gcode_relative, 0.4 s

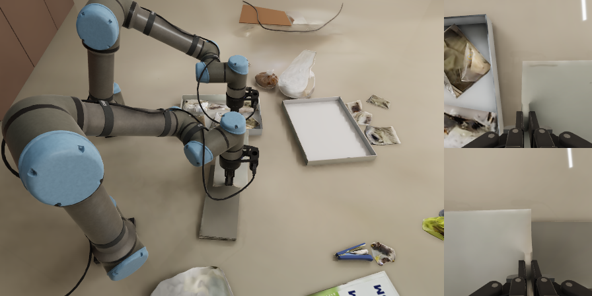R 438 -220 119, 0 0 -100, -30 -95 0, 9. L 531 75 121, 0 0 -100, -30 -95 0, 9. Camera 280 -787 977, 15 64 -75, 98 -22 0

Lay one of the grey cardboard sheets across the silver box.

T1 G91 G1 X10.2 Y19.7 Z-0.2 A0.0 B0.0 C0.0 S0.0
T2 G91 G1 X9.3 Y19.4 Z0.2 A0.0 B0.0 C0.0 S0.0
